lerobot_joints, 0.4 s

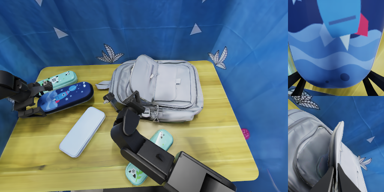R joints -5 -7 57 -79 64 -33 65, 486 61 112, 96 -21 -19, 2 -64 77, 6. L joints 23 -61 -33 72 39 -64 -54, 454 466 63, 1 -9 -100, -91 -41 2, 95. Torso joints 58. Base. Camera 217 24 558, 50 1 -87, 1 -100 -1
{"right_j1.pos": -5.3, "right_j2.pos": -6.9, "right_j3.pos": 57.1, "right_j4.pos": -79.3, "right_j5.pos": 63.8, "right_j6.pos": -33.5, "right_j7.pos": 65.1, "right_grip.pos": 6, "left_j1.pos": 23.1, "left_j2.pos": -61.5, "left_j3.pos": -33.3, "left_j4.pos": 71.8, "left_j5.pos": 39.2, "left_j6.pos": -63.9, "left_j7.pos": -54.3, "left_grip.pos": 95, "t1.pos": 57.8, "forward.pos": 0.0, "left.pos": 0.0, "turn_left.pos": 0.0}

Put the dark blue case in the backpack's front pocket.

{"right_j1.pos": -4.1, "right_j2.pos": -4.9, "right_j3.pos": 57.6, "right_j4.pos": -86.7, "right_j5.pos": 54.2, "right_j6.pos": -43.0, "right_j7.pos": 59.6, "right_grip.pos": 0, "left_j1.pos": 30.0, "left_j2.pos": -60.6, "left_j3.pos": -35.4, "left_j4.pos": 72.9, "left_j5.pos": 45.2, "left_j6.pos": -66.6, "left_j7.pos": -62.3, "left_grip.pos": 54, "t1.pos": 57.8, "forward.pos": -0.1, "left.pos": 0.0, "turn_left.pos": 0.0}
